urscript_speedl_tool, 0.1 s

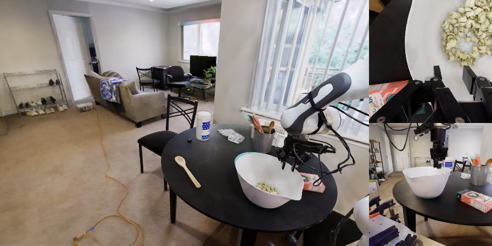R 478 517 661, -1 100 -2, -93 -1 37, 34. Camera 706, 0 41 91, 100 -1 0

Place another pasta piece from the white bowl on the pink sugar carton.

speedl(in_tool([0.057, 0.039, 0.081, 0.01, 0.02, 0.01]), a=5)
rq_move(154)
